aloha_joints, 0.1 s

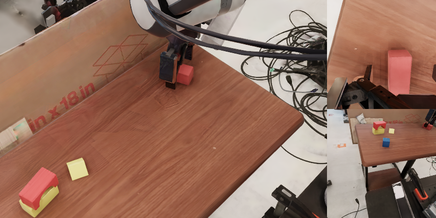R joints -13 45 0 -92 0 137 -38, 670 -164 20, -1 1 -100, -42 91 1, 88. Camera 200 314 713, 47 -43 -77, -68 -74 0
[-0.233, 0.778, -0.009, -1.605, 0.005, 2.386, -0.661, 1.00]

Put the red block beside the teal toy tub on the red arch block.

[-0.234, 0.794, -0.008, -1.579, 0.006, 2.385, -0.662, 1.00]
